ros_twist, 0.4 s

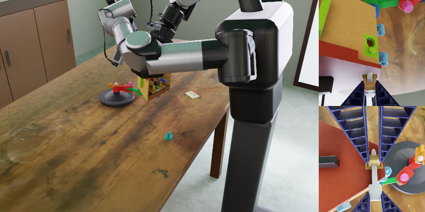R 436 -47 221, 23 64 -73, 97 -23 10, 14. L 448 2 225, -3 -49 -87, 97 -22 9, 14. Camera -241 1130 788, 40 -76 -51, -88 -47 0

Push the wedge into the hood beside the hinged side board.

right_twist: {linear: {x: 0.004, y: 0.018, z: -0.001}, angular: {x: 0.00, y: 0.00, z: 0.00}}
right_gripper: {position: 0.009}
left_twist: {linear: {x: 0.000, y: 0.000, z: 0.000}, angular: {x: 0.00, y: 0.00, z: 0.00}}
left_gripper: {position: 0.000}
